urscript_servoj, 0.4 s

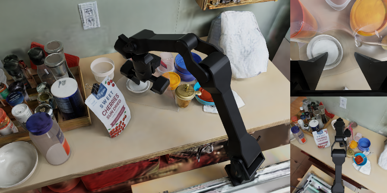R joints 29 128 101 -60 11 79, 398 185 28, 13 -15 -98, -77 -64 0, 71. Camera -194 347 712, 62 -16 -77, -25 -97 0
servoj([0.5098, 2.2395, 1.7602, -1.0549, 0.1929, 1.3869])
rq_move(43)

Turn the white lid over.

servoj([0.5081, 2.2365, 1.7678, -1.0728, 0.1937, 1.3837])
rq_move(42)
